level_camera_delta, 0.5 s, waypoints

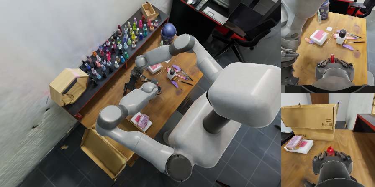R -113 1268 344, -40 55 -74, -88 1 48, 28. L 124 1219 428, 24 86 45, 92 -5 -40, 16. Camera 1330, 0 96 29, 100 0 0

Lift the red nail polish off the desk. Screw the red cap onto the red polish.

R498392503500501501486 L425328463566482502484
